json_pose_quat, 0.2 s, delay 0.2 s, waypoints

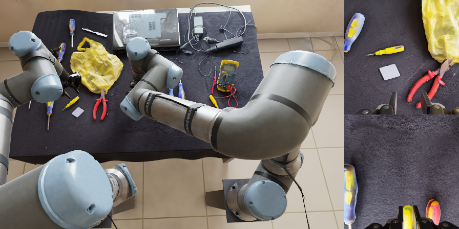R 462 77 66, 0 0 -100, 0 100 0, 16. L 427 369 153, 0 0 -100, 53 -85 0, 36. Camera 23 -15 953, 35 -1 -94, -4 -100 0
{"right": {"position": [0.462, 0.077, 0.066], "rotation": [0.002, 0.001, -1.000, -0.002], "gripper": 0.016}, "left": {"position": [0.427, 0.369, 0.153], "rotation": [0.000, -0.961, -0.277, -0.002], "gripper": 0.036}}

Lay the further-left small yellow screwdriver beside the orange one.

{"right": {"position": [0.462, 0.076, 0.041], "rotation": [-0.001, 0.001, -1.000, 0.000], "gripper": 0.000}, "left": {"rotation": [0.001, -0.960, -0.281, 0.001]}}
